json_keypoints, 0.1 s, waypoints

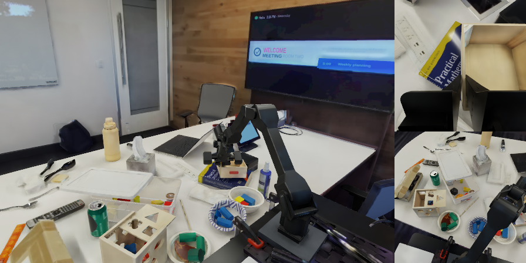R 479 -243 111, 43 -34 -84, -63 -78 0, 3. Camera -177 565 659, 68 -66 -34, -69 -73 3
{"arm": {"points": [427.9, -201.9, 212.0, 486.3, -234.0, 111.5, 471.9, -251.7, 111.4]}}

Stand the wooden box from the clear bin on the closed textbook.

{"arm": {"points": [428.4, -201.7, 208.3, 486.0, -235.5, 108.2, 473.3, -251.0, 108.0]}}
